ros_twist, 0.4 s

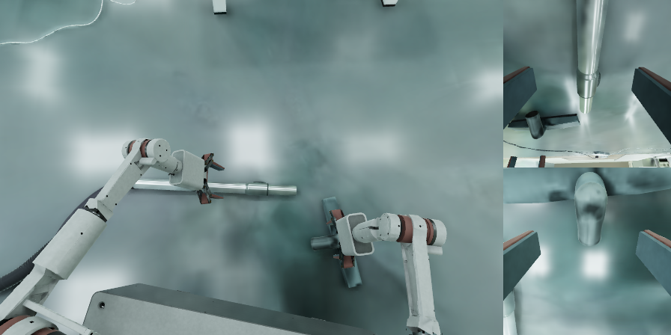R 474 -192 128, 0 1 -100, -95 -31 0, 78. L 578 147 102, 11 -49 -87, 98 18 2, 78. Base. Camera 375 33 934, 31 4 -95, 18 -98 2

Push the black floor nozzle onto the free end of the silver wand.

right_twist: {linear: {x: -0.005, y: 0.000, z: -0.098}, angular: {x: 0.01, y: 0.02, z: -0.07}}
right_gripper: {position: 0.078}
left_twist: {linear: {x: 0.002, y: -0.043, z: -0.092}, angular: {x: 0.06, y: -0.34, z: -0.05}}
left_gripper: {position: 0.078}
cmd_vel: {linear: {x: 0.000, y: 0.000}, angular: {z: 0.000}}
